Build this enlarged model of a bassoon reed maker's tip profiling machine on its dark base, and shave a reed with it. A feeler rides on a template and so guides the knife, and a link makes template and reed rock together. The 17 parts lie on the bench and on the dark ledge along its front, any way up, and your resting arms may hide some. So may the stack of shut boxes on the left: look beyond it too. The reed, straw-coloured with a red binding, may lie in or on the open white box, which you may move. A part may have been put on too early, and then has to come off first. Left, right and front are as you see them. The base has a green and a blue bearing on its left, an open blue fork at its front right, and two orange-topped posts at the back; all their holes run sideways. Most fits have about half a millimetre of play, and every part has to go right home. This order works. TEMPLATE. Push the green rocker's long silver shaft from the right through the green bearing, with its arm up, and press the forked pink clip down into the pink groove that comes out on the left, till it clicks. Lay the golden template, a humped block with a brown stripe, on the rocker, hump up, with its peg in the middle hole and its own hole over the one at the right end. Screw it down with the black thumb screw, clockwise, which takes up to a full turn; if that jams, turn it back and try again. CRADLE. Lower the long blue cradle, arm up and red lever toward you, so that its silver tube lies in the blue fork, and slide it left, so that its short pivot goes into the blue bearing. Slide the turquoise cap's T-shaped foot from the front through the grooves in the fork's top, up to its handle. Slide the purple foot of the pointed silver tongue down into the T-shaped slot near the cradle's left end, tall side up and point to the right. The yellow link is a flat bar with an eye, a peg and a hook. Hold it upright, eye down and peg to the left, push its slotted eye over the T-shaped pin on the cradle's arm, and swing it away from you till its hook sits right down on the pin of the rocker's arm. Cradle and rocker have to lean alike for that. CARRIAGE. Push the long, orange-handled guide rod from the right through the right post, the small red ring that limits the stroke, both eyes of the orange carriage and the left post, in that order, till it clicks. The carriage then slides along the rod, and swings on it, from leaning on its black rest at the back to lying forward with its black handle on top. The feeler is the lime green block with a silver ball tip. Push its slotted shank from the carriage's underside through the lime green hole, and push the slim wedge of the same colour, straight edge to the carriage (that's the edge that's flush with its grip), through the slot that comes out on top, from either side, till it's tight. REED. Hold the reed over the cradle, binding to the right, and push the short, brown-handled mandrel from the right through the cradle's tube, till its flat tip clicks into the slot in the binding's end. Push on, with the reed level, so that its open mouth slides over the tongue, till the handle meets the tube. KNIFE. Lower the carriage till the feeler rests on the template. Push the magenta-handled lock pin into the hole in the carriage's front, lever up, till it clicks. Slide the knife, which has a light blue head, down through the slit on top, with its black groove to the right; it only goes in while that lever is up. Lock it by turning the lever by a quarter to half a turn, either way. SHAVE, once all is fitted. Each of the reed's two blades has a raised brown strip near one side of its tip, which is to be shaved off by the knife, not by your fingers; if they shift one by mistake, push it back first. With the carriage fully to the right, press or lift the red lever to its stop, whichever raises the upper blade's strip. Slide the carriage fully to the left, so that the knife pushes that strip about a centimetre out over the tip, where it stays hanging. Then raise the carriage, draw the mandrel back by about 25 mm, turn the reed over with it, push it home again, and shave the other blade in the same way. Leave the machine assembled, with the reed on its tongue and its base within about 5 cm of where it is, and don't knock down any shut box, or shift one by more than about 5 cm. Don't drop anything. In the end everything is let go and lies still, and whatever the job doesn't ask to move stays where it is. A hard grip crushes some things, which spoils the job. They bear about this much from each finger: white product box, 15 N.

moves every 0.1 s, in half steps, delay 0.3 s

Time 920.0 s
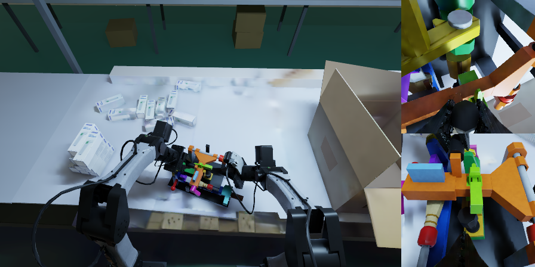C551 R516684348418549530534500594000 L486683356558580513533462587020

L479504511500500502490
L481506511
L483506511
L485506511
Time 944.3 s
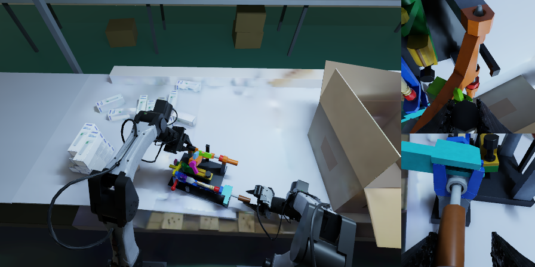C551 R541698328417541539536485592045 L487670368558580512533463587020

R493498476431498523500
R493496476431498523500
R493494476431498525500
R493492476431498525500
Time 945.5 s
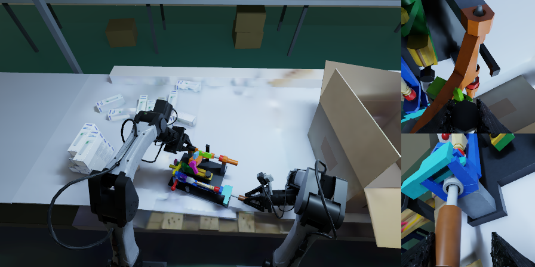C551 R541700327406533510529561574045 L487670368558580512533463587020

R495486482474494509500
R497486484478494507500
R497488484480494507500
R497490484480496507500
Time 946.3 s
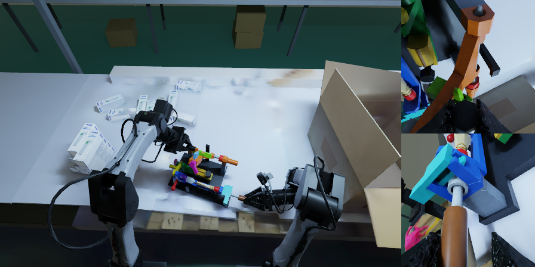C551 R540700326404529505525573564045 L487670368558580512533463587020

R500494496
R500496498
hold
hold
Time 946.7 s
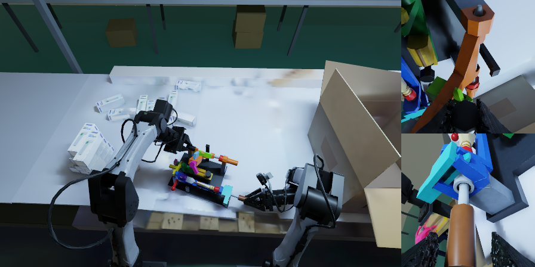C551 R540699324404527502523577560045 L487670368558580512533463587020

hold
R500498500502500500460
R500498500502500500460
R500498500502500500476
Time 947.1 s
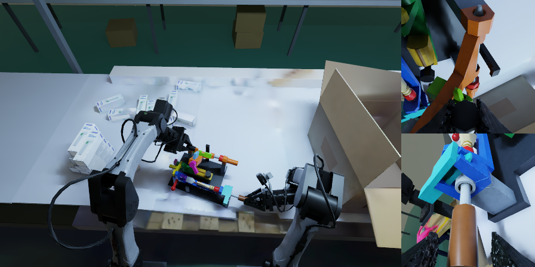C551 R540699324404527502523577559045 L487670368558580512533463587020

R500498500502500500480
R500498500502500500480
R500498500502500500480
hold
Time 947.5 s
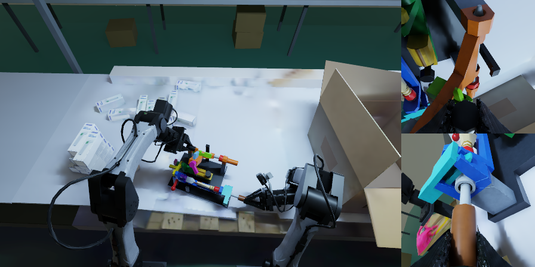C551 R540699324404527502523577560021 L487670368558580512533463587020

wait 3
R500500500508500498490
R500500500514500495490
R498502500526500491490
R498502500533500486490
R498504502537500486490
R498504502539500486490
R496504502539500486490
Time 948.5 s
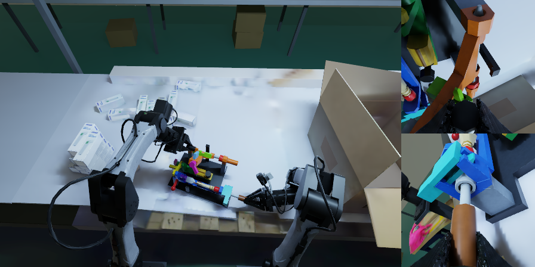C551 R540699324405530504525572565021 L487670368558580512533463587020

R496504504539500486490
R496504504541500486490
R494506504539500488490
R494506504539500488490
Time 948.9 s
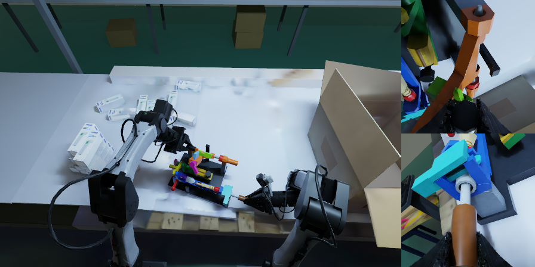C551 R540698325407536510530555578021 L487670368558580512533463587020

R494506504539500488490
R494504506539498488490
R496504506539498488490
R496504506541498488490
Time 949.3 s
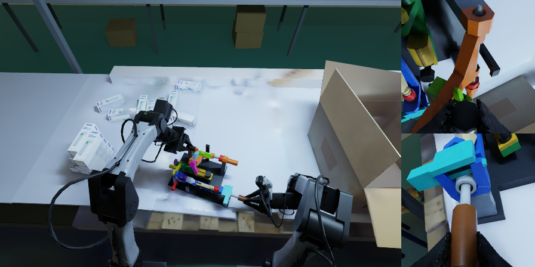C551 R540698325411541518534535587021 L487670368558580512533463587020

R496504506541500488490
R496504506541500488490
R496504506541500488490
R496504506541498488490
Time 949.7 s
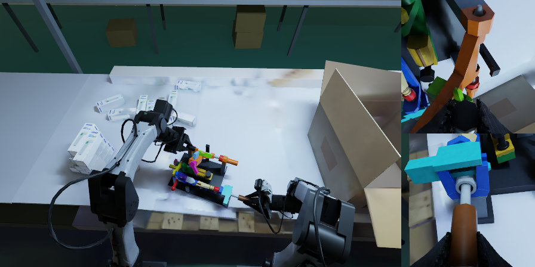C551 R540698325414544526536515592021 L487670368558580512533463587020

R496504506541498488490
R496504506539498488490
R496504506541498488490
R496504506541498488490
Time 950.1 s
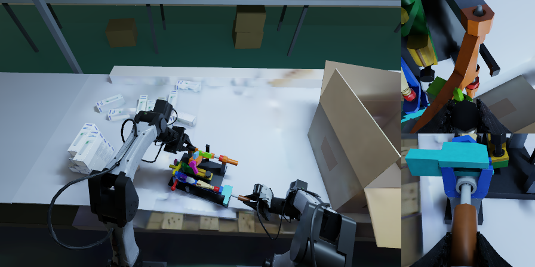C551 R540698326418544535536492593021 L487670368558580512533463587020

R498502506541498488490
R498502506541498488490
R498502506541498488490
R498502506543498488490
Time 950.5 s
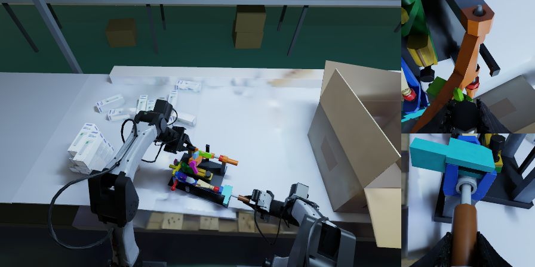C551 R540698326421543544534471590021 L487670368558580512533463587020

R496500506543498488490
R496500506537498488490
R498500506534498490490
R496500504522498495490
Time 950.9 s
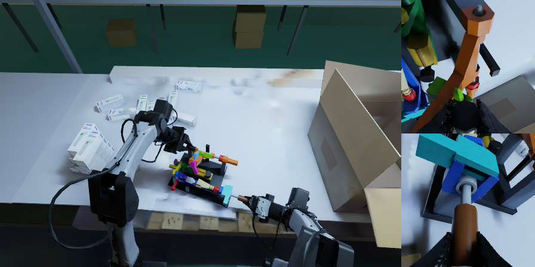C551 R540698326424539552531451582021 L487670368558580512533463587020

R496500504514498499490
R496500504508498500490
R496500504
R496500502
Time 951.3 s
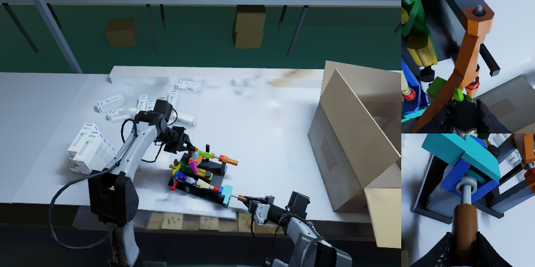C551 R541697327426535557527438574021 L487670368558580512533463587020

R496500502
R498500502
R498500502
hold
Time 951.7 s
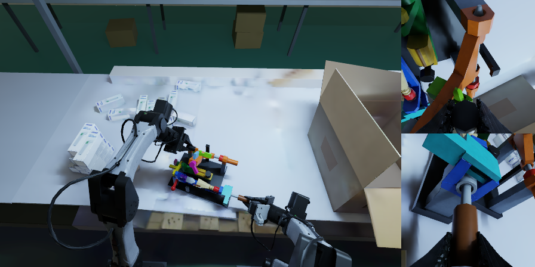C551 R541697327426535557527437573021 L487670368558580512533463587020

hold
hold
hold
hold
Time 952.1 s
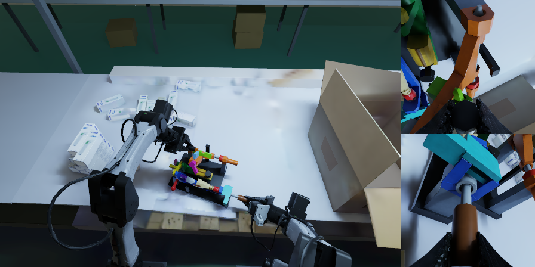C551 R540698327426534558527436572021 L487670368558580512533463587020

R494498500500500502507
R490500502
R488498503502500500500
R488498505
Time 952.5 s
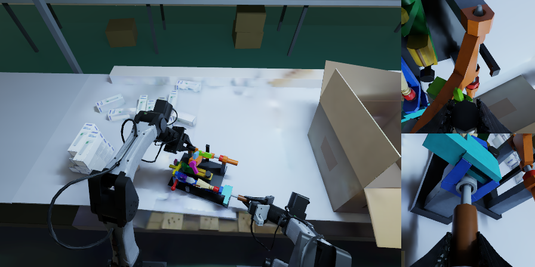C551 R540698327426534557527436572021 L487670368558580512533463587020

R486498505504500498500
R486498505
R490498502
R496498500
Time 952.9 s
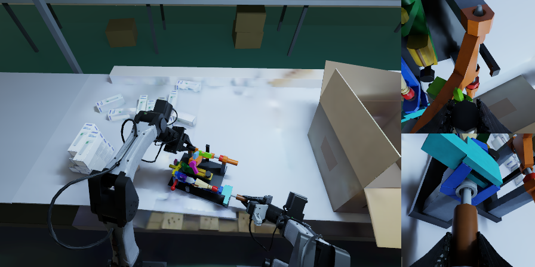C551 R539698328425533558527436572021 L487670368558580512533463587020

hold
hold
hold
hold
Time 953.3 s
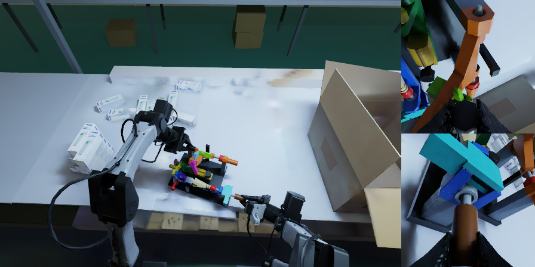C551 R537698328425533558526435571021 L487670368558580512533463587020

hold
hold
hold
hold
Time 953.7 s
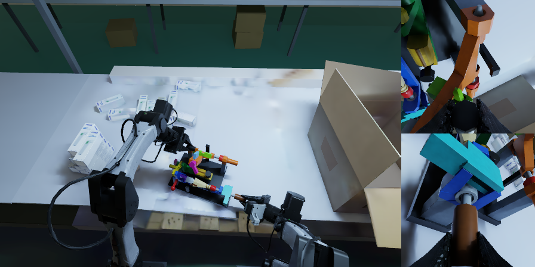C551 R537697328426533558526434571021 L487670368558580512533463587020

R496500500
R492500502
R488500505500498502500
R486500503
R486500503
R486500503498496504500
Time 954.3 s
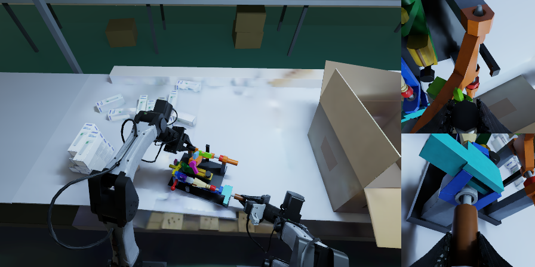C551 R537697328426533558526435571021 L487670368558580512533463587020

R484500503
R484500503500496504500
R486500501
R490500498
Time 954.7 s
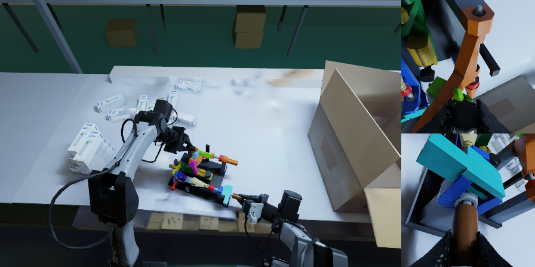C551 R535697329426534558526435572021 L487670368558580512533463587020

R494500498
R494500498
R494500498
R494500498
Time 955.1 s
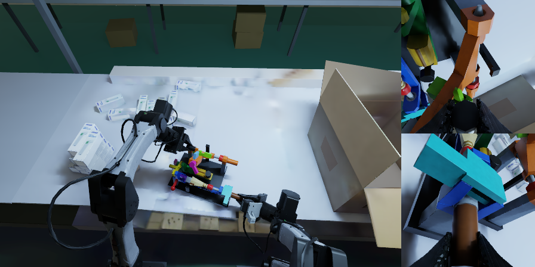C551 R534697329426534558526435572021 L487670368558580512533463587020

R496498498
R496498498
R496498496
R496498496
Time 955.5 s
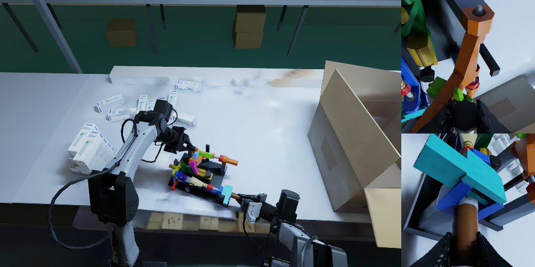C551 R534697329425533558526436572021 L487670368558580512533463587020

R496498496
R496498496
R496498496
R496498496500496502521
R496498498500496502521
R500498500500500500512
R508498508
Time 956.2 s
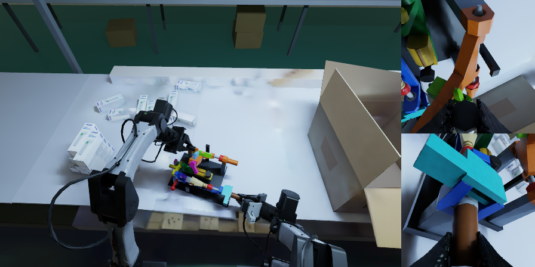C551 R534697329425533557526436572025 L487670368558580512533463587020

R510498510504504496500
R510498510504504496500
R514496505504504496500
R516494501
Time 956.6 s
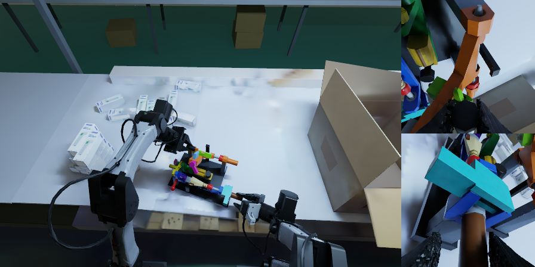C551 R532698328422532554526437574041 L487670368558580512533463587020

R518492499
R518488499
R520482497
R522480495
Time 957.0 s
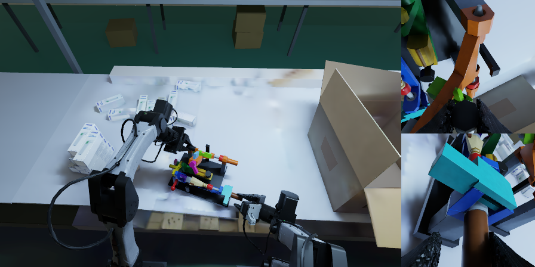C551 R533698327423533555526437574041 L487670368558580512533463587020

R518480497
R514480495
R514480495
R518478497
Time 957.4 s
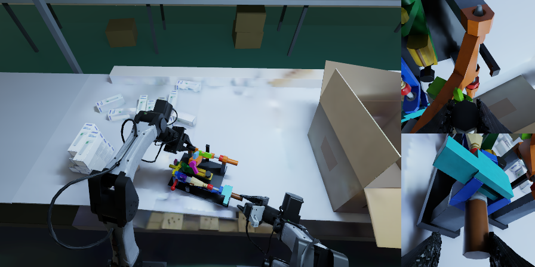C551 R536698326424533556526437573041 L487670368558580512533463587020

R516478495
R514478495
R510480498
R506482502
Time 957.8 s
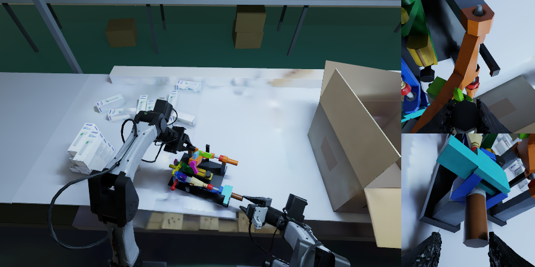C551 R538697324424533556526437573041 L487670368558580512533463587020

R504482504
R504482506
R506482508
R506482510
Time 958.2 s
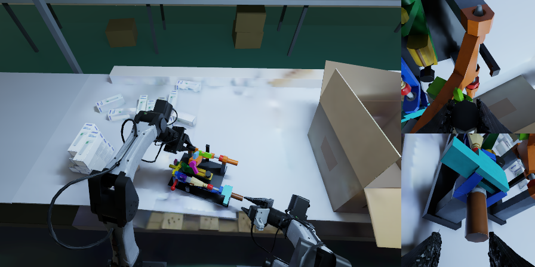C551 R539697323424534555525437573041 L487670368558580512533463587020

R506484510
R502490504
R502494502
hold
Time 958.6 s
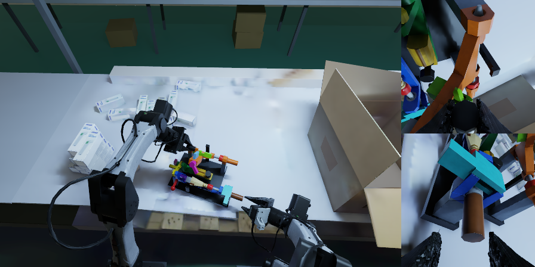C551 R539695324423533555525436573041 L487670368558580512533463587020

hold
hold
hold
L505506488
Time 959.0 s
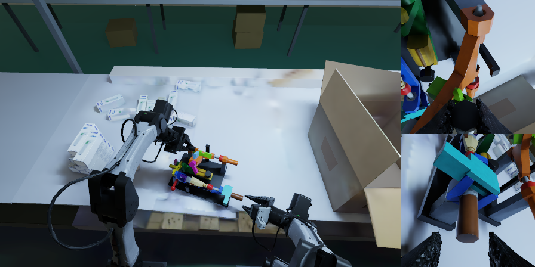C551 R539694324423532555525435572041 L487670368558580512533463587020

L511510475
L514518465
L520520461500500498490
L518522465
L515518473506500498490
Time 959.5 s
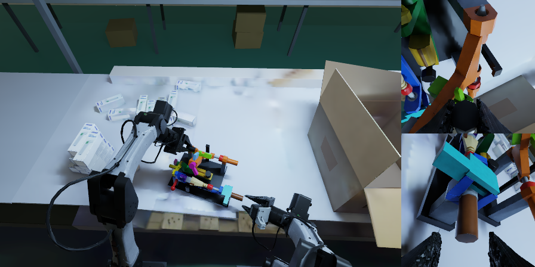C551 R539694324423532555525435572041 L487671367558581512533463587020

L513514479508500496490
L513508487510502494490
L514502491512502493490
L514492497512502493490
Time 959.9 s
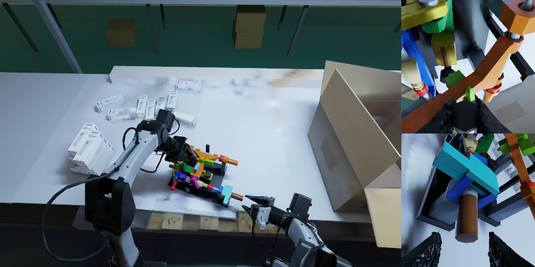C551 R539694324423532555525435572041 L488676360557582508534468589020

L514488499514502493490
L516488497514502491490
L516492495514502491490
L516492493512502491490
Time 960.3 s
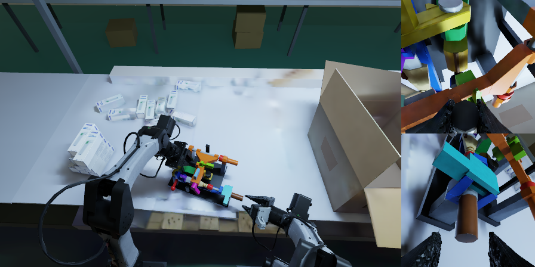C551 R539694324423532555525435572041 L488680357556582507534469589020

L516490495512502493490
L516482497512502493490
L514478499512502491490
L512476501512502491490
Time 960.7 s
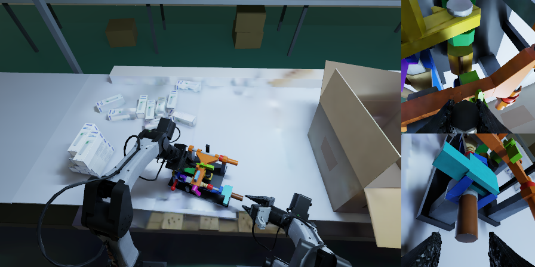C551 R539694324423532555525435572041 L488683356557582508534469589020

L512476501512502493490
L512476501512502493490
L512476501512502493490
L512480501510502494490
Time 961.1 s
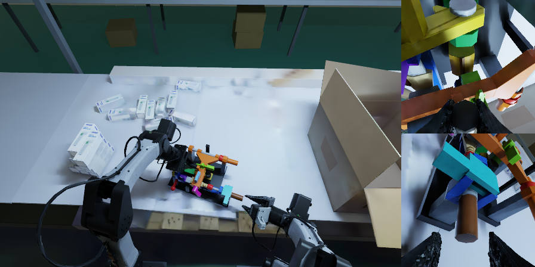C551 R539694324423532555525435572041 L488683356557582508534468589020

L508486500506502494490
L506496496
L506502494
L506502494
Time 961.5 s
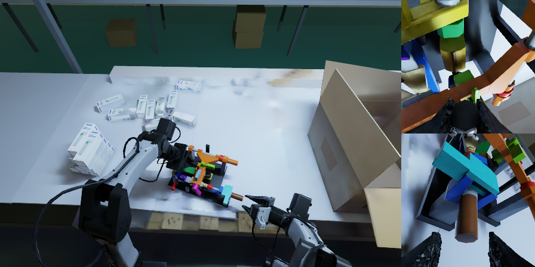C551 R539694324423532555525435572041 L489680357558580512533463587020

L506500494
L506498494
L506498494
L506498496
